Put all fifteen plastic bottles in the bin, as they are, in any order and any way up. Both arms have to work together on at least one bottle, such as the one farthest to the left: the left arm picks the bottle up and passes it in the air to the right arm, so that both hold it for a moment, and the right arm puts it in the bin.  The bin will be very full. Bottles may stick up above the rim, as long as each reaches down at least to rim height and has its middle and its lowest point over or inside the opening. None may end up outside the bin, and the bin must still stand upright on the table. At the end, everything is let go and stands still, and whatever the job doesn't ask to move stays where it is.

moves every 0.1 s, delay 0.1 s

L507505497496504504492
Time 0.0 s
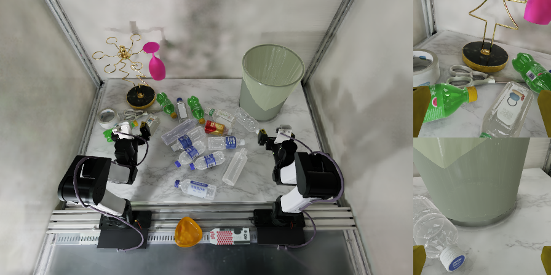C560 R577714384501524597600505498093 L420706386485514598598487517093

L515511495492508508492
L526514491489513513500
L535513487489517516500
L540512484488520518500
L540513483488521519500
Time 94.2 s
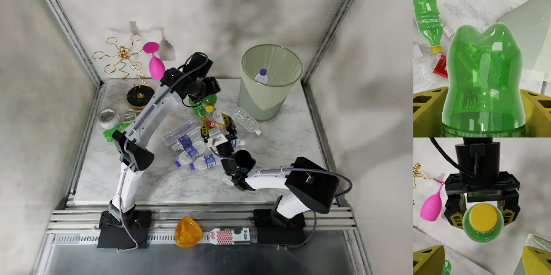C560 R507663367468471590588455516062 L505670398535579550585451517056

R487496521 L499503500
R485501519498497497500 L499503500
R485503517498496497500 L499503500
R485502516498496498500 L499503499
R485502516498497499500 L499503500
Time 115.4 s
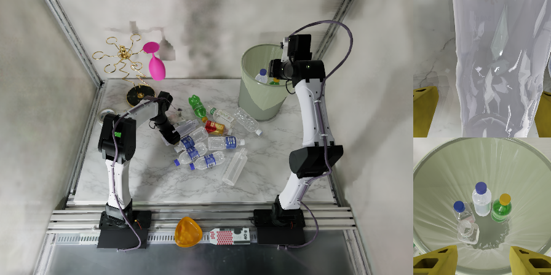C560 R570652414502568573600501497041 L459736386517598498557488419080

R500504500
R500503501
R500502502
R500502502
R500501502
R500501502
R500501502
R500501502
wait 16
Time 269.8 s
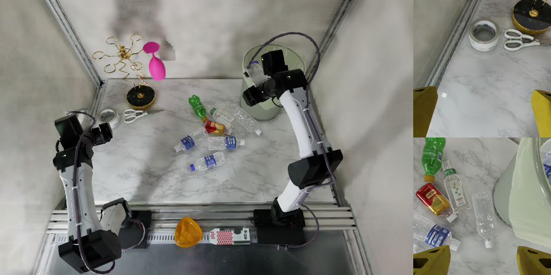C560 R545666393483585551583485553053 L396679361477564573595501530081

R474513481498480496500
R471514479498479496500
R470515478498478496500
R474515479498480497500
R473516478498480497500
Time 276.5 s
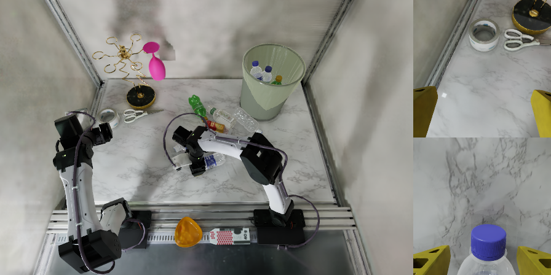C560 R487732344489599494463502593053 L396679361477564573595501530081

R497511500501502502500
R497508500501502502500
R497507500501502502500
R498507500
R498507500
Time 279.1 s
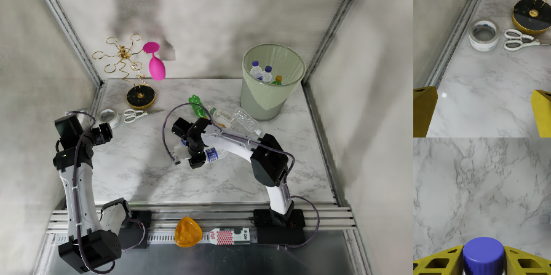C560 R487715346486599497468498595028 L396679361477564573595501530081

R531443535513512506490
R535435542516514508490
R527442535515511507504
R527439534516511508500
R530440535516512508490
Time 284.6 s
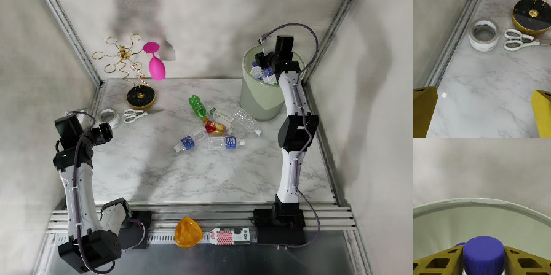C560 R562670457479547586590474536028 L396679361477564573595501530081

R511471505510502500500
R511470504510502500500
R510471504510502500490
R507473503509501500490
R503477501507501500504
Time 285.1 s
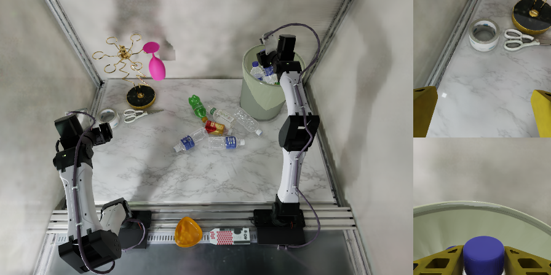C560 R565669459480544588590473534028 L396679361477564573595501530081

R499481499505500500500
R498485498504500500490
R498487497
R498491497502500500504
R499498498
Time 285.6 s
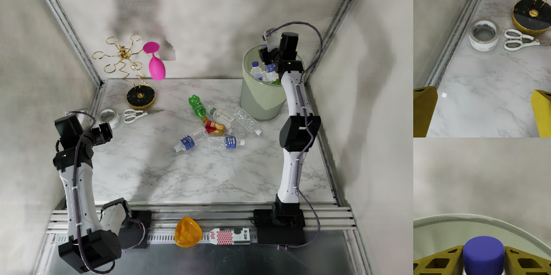C560 R565663459481538590590471531028 L396679361477564573595501530081

R500506500498500500490
R500512501497500500490
R500512501497500500504
R500512501497500500500
R500512501497500500500
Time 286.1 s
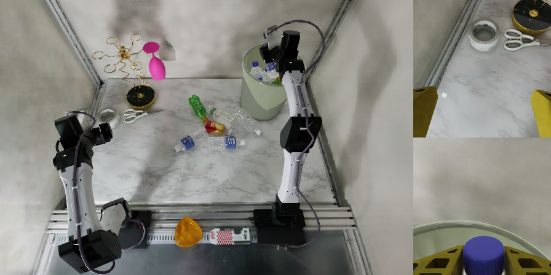C560 R565660458481536591590470531028 L396679361477564573595501530081

R500512501497500500490
R500511501497500500490
R500510501497500500504
R500509501
R500509501
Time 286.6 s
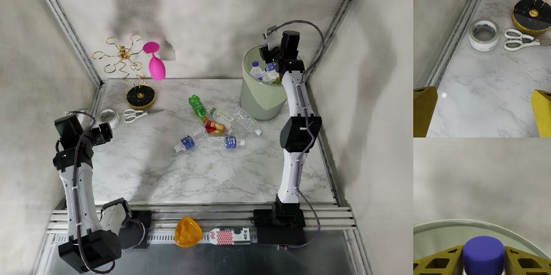C560 R565661458481537591590471531028 L396679361477564573595501530081

R500508501497500500514
R500508501498500500514
R500506502498500500510
R500505502
R500504502
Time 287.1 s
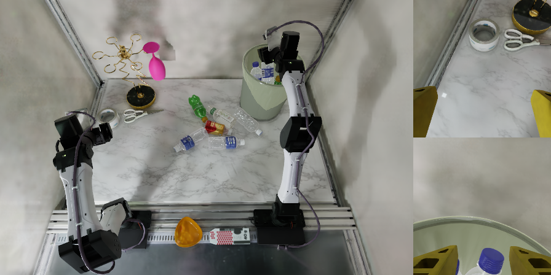C560 R565662458481538590590471531041 L396679361477564573595501530081

R500502501
R503493490499501500500
R505486479498502501500
R507481466495505503500
R508472454493507504500
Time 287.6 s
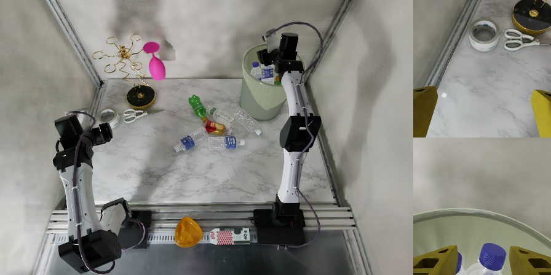C560 R565666457481543588591473533041 L396679361477564573595501530081

R510459447495510505500
R509459457498509503500
R509467455496510504500
R508477455492512505500
R508485452489513505500
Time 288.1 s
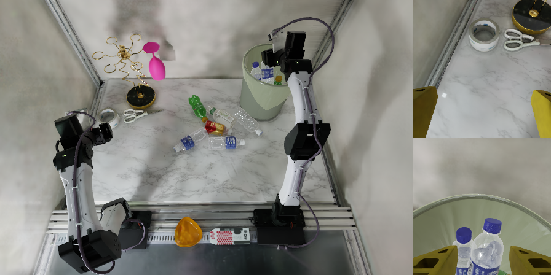C560 R567657444485548586594481527041 L396679361477564573595501530081

R508483447488515506500
R506479443488515507500
R503478446490514506500
R503477450492513506500
R503477455494512504500
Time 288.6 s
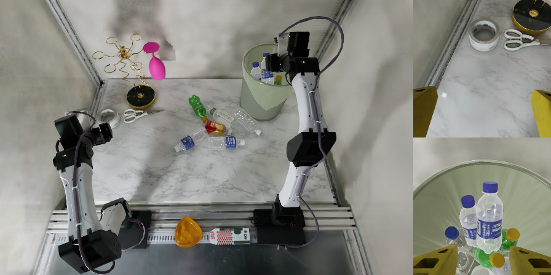C560 R570656429493562579599493514041 L396679361477564573595501530081

R503478459495511504500
R503478464497509503500
R503478468498508502500
R502478473500506501500
R501477475501505500500
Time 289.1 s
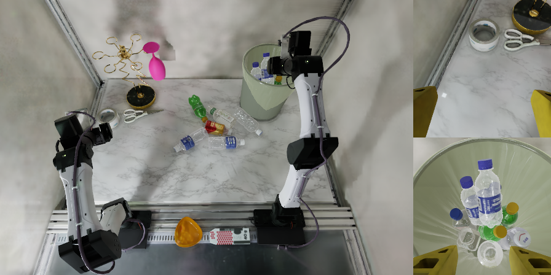C560 R570655420498569573600499504041 L396679361477564573595501530081

R501478476502504500500
R501476476502504500500
R501474476503504500500
R501474477503504500500
R501476479503503499500
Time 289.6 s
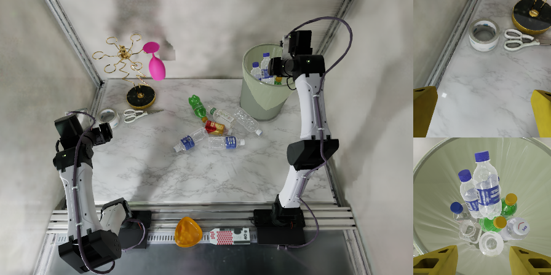C560 R570654417499571570600501500041 L396679361477564573595501530081

R501477482504502499500
R501478484504502499500
R501479485504501499500
R501479486504501498500
R501479486505501498500
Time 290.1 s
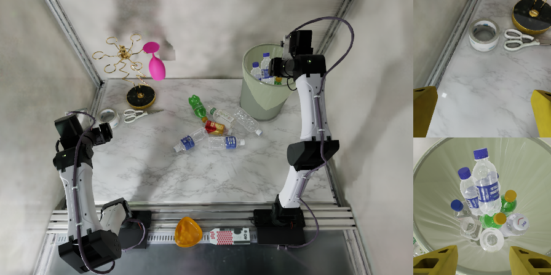C560 R571653415500572570600502498041 L396679361477564573595501530081

R500480488505501498500
R500486492504501499500
R501498498
R501509504
R500512506497500500500
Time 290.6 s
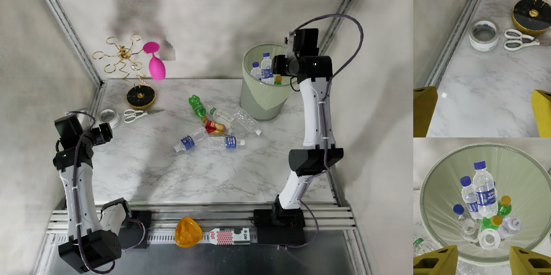C560 R571645411501567574600501498041 L396679361477564573595501530081

R500511505
R500510505
R500510505
R500508505
R500505505
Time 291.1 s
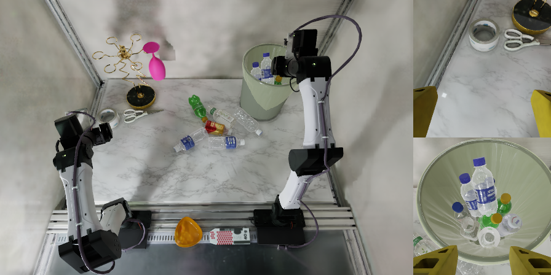C560 R571647411502568573600500497041 L396679361477564573595501530081

R500503504
R500500502
R500497501
R500496500
R500496500
R500496500
R500496500
R500496500
R500496500
R499496500
R500496500
R494497497502496497540
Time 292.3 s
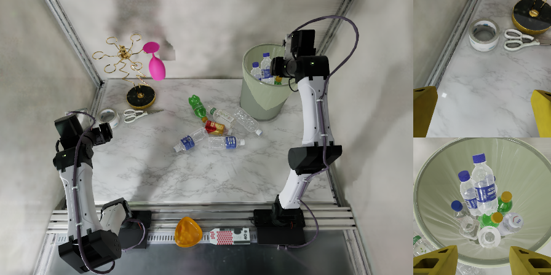C560 R571649412502569572600500497041 L396679361477564573595501530081

R487498494504492494540
R478505485503487491527
R469507474502482488507
R471499473504483489500
R472498473505482489500
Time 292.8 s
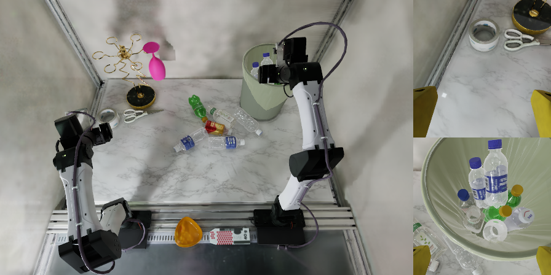C560 R564655408498571570599494509086 L396679361477564573595501530081

R474504473504483490500
R473512473502483489500
R472516473501481489500
R472517474501480489500
R476515477501482490500
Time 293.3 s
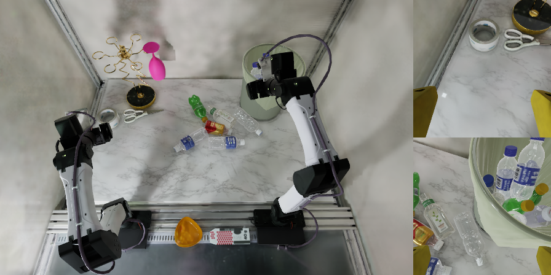C560 R553661398490572568594485530086 L396679361477564573595501530081

R475518478500481490500
R475521479499480490500
R478520481499482491500
R478523480498480491500
R476525480497479491500
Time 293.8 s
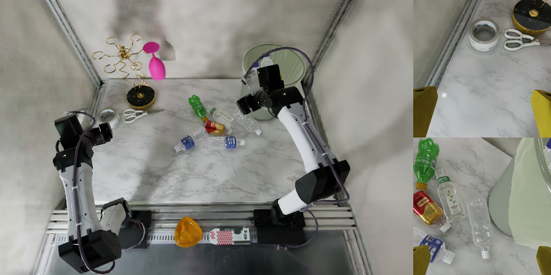C560 R544670392485577562584476549086 L396679361477564573595501530081

R479521481497481493500
R477524481496480492500
R476528481495478491500
R480526483495481492500
R479532483493480491500
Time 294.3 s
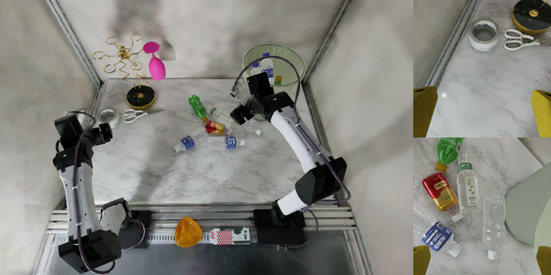C560 R536679387480581555569472567086 L396679361477564573595501530081

R478539483490478490500
R481537485491482491500
R480541482489480490500
R480543479488478489500
R477547477487475487500
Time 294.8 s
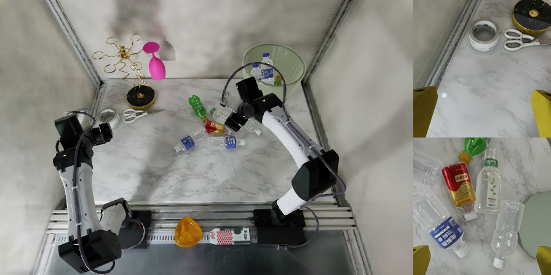C560 R529687384478586546551470581086 L396679361477564573595501530081

R477551474486473486500
R479550471486473486500
R483545471486474486500
R489538472487479488500
R493533473487482489500
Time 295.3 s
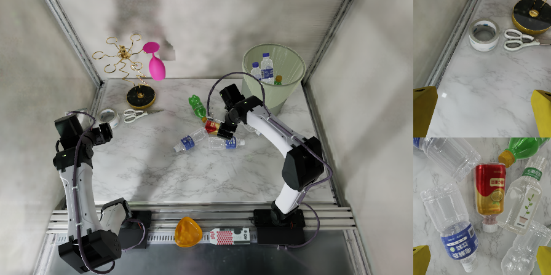C560 R518703380480593530520474594086 L396679361477564573595501530081

R495526475489484491500
R496523476489485492500
R496520477490487493500
R497518479491488493500
R499513481492491495500
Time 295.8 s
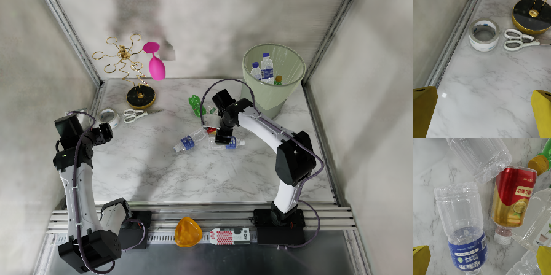C560 R515709378482596524507477597086 L396679361477564573595501530081

R499512481492492495500
R500511482492492495500
R499513481491492495500
R498515480491492494500
R500513480491493495500
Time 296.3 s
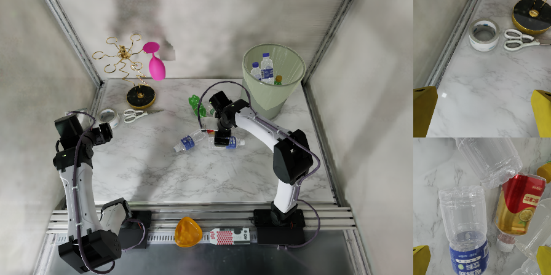C560 R514712377483596522501478598086 L396679361477564573595501530081

R502510481491494495500
R504507482492495496500
R504507483492496496500
R504507482492496496500
R505507482492496496500
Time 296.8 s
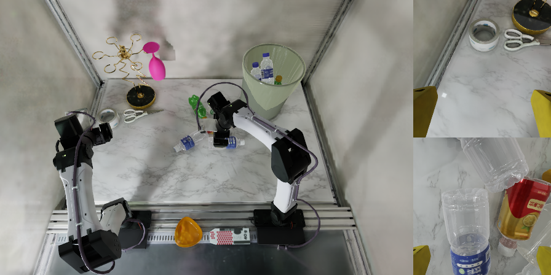C560 R513713376484597520498479598086 L396679361477564573595501530081

R504506484493497497500
R503505487494498497500
R502503492496498498500
R502502495
R501500498
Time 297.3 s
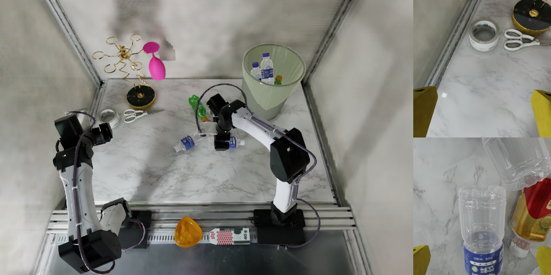C560 R514714372486598513494486599086 L396679361477564573595501530081

hold
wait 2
R502502500501501501500
R503505498
R502516499502501501500
R501527501
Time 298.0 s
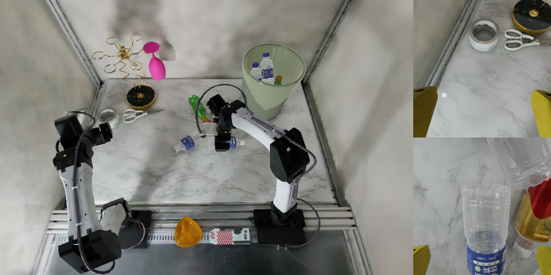C560 R515716370488599511494489599086 L396679361477564573595501530081

R497531505503501502500
R493530510504501503500
R492527511504501503500
R493527509503501502500
R494524508503501502500
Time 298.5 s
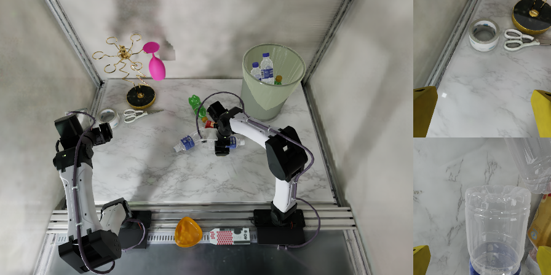C560 R514725371488599511494488599086 L396679361477564573595501530081

R495521507503501502500
R496520505
R497518504
R497517503
R497517503501501501500
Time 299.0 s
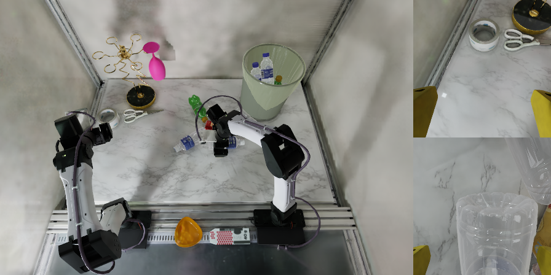C560 R513730372487598512494487599086 L396679361477564573595501530081

R498517502
R498516501
R499514500
R499511500
R499510500
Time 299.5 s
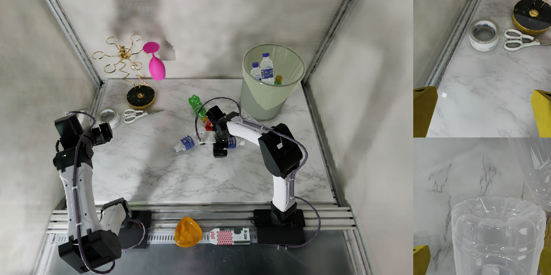C560 R513733373487598512494487599086 L396679361477564573595501530081

R499509500
R499509500
R500509500
R500508500
R499505500
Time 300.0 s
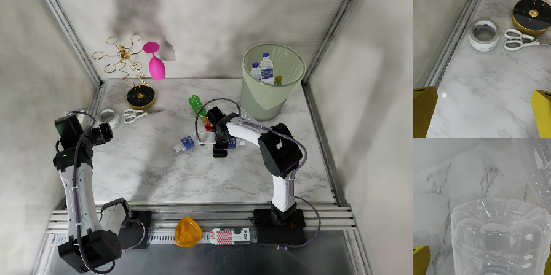C560 R513735372487598512493487599086 L396679361477564573595501530081

R499501501
hold
hold
hold
hold
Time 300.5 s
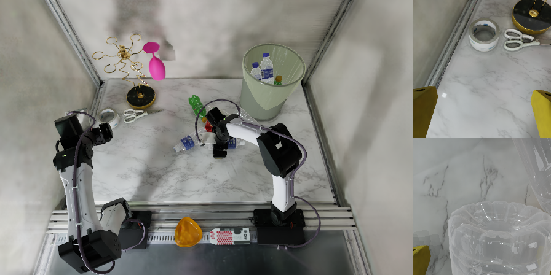C560 R513735373486598513494486599086 L396679361477564573595501530081

R501500499499500499464
R501500500499500499464
R501500500499500499480
R500499500499500499490
R500499500500500499490
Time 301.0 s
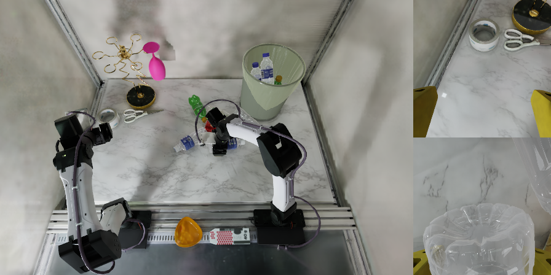C560 R513735373486598513494486599061 L396679361477564573595501530081

R500499501500500500490
R504488495497500498490
R509477488494500495490
R511454490496501496490
R511435494499503497490
R515421505506506500490
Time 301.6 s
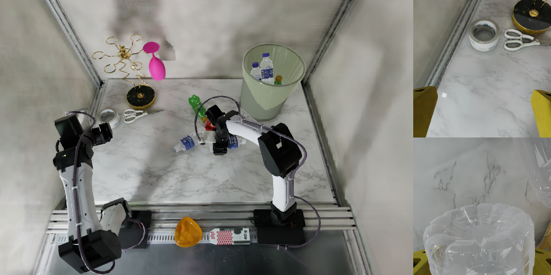C560 R513729372490599508494491599061 L396679361477564573595501530081

R519411515512510503490
R520431512511509502490
R527435516512512501490
R532436520514514501490
R536425527518517502490
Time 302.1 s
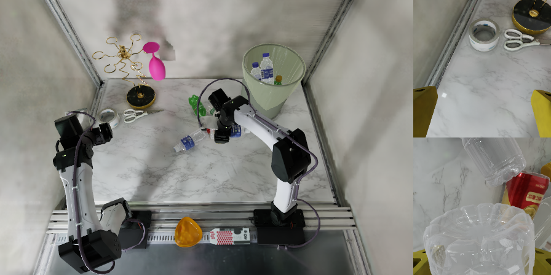C560 R516707377486597519504481598061 L396679361477564573595501530081

R530435521516513502490
R531431521518514503490
R534431521518515503490
R539423527521518504490
R533434521518514504490
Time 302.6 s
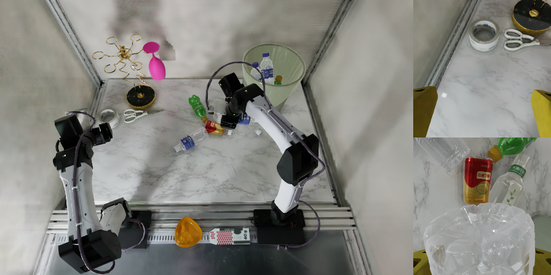C560 R523689386486593535519468593061 L396679361477564573595501530081

R534431520519514504490
R535430520519515504490
R540421527523518506490
R534438521519515504490
R534441521518515504490
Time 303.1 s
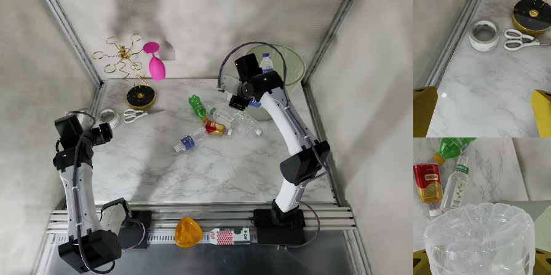C560 R532668397487582555536452580061 L396679361477564573595501530081

R534438526519515506490
R537427536524517508490
R543432547525518510490
R542442552524517511490
R537452553523515511490
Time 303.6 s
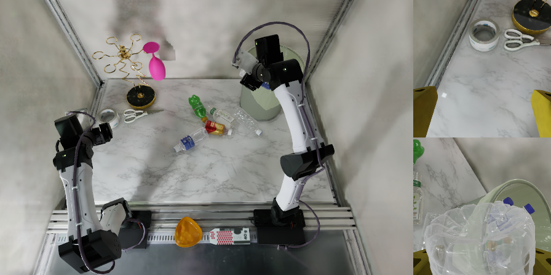C560 R545647410492567574555441559061 L396679361477564573595501530081

R531455550523513511490
R527455545523511511490
R519457534520507510490
R521459534520507511490
R524462536521508511490
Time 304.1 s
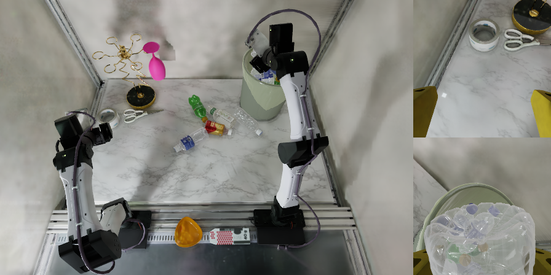C560 R553642424496557582567440544061 L396679361477564573595501530081

R529463541522509512490
R523466533519508510490
R525469533519508511490
R526471532519508512490
R532473536520509513490
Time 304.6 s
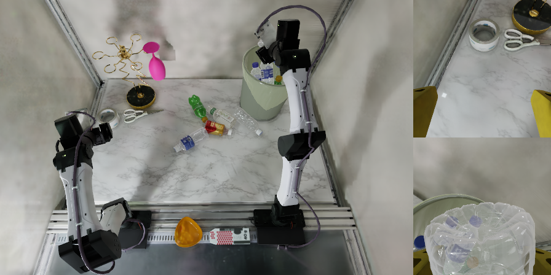C560 R561641436499548588577444532061 L396679361477564573595501530081

R528475530517507510490
R528483530516507510490
R526485528516507511490
R530485530517508512490
R528486525515507509490
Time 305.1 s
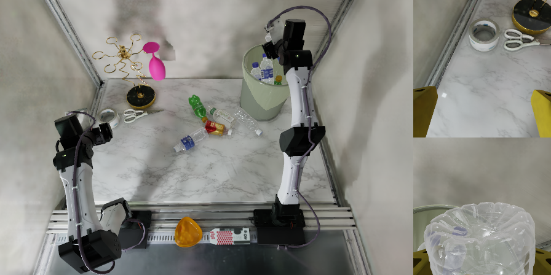C560 R570644446501541591585452521061 L396679361477564573595501530081

R528496525512507509490
R527504524510506508490
R528509526510507509490
R526506522509506507490
R520509517506505505490
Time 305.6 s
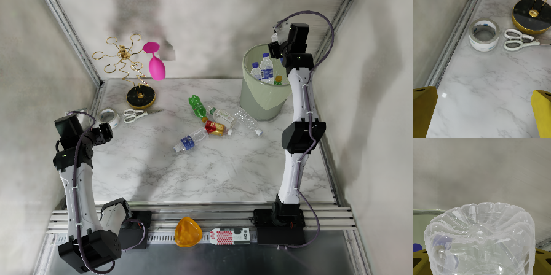C560 R579652453504540592591461512061 L396679361477564573595501530081

R514507511504503503490
R510506508503502502490
R510506508502502501490
R511506508502502500490
R512503507502502500490
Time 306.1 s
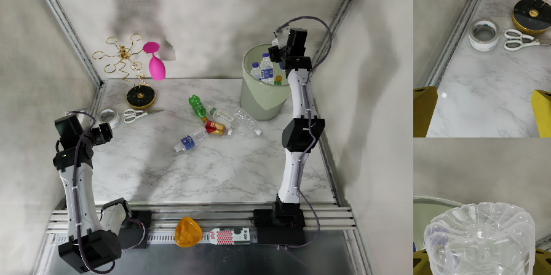C560 R581660456505544590593465512061 L396679361477564573595501530081

R511500505503502500490
R511497503504502500490
R511497502504502500490
R511497502505502499490
R511489503508502499490
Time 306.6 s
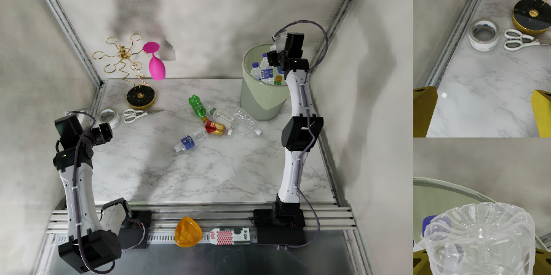C560 R581669456505549587593466514061 L396679361477564573595501530081

R511482503509502499490
R510471503511502499490
R511463503513502499490
R511464503513502499490
R511465502512502499490
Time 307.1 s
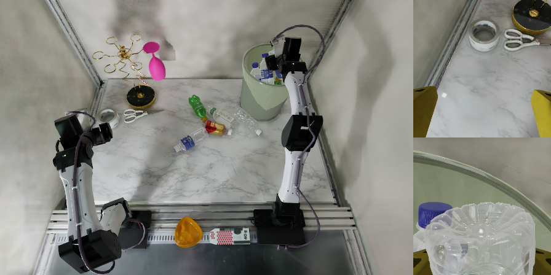C560 R581674457505552585593467515061 L396679361477564573595501530081

R511464501512502499490
R510463501512502499490
R509464500511502499490
R505465500510501499490
R502470499508501499490
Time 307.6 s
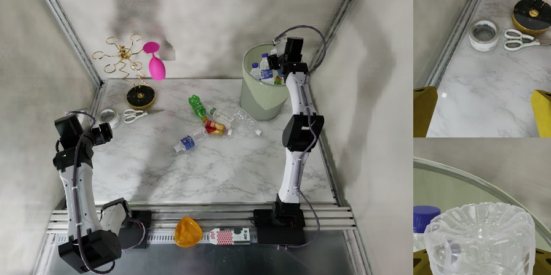C560 R583672457506548587593466512061 L396679361477564573595501530081

R500481500505500499490
R500494501
R500504501
R500506501
R500506501
